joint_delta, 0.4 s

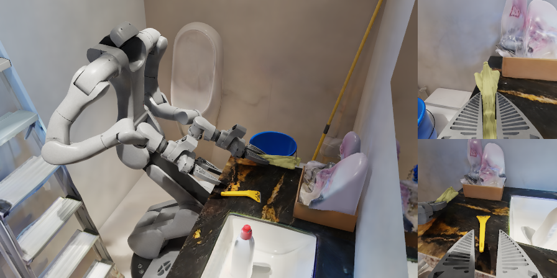R joints -120 -32 4 -155 45 -54 -24, 447 -162 110, 82 20 -54, 24 -97 0, 48. L joints 94 -4 28 -112 -10 34 44, 593 87 57, 89 18 -42, 20 -98 -1, 26. Camera 803 -1230 1063, -28 78 -56, 94 34 0

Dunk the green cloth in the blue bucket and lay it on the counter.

R500500500500500500500501 L504502480385486610505496
